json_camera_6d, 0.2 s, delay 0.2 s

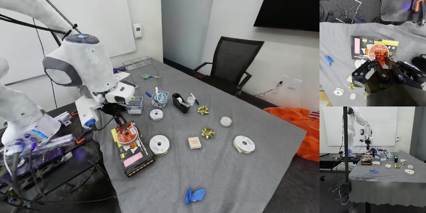R -163 90 498, 6 74 67, -58 -52 62, 32. Camera 536, -6 -74 -67
{"arm": {"position": [-0.163, 0.090, 0.498], "rotation": [-0.810, 0.430, -0.398, -0.583, -0.521, 0.624], "gripper": 0.032}}

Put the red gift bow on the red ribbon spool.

{"arm": {"position": [-0.158, 0.111, 0.514], "rotation": [-0.811, 0.426, -0.401, -0.583, -0.521, 0.624], "gripper": 0.032}}
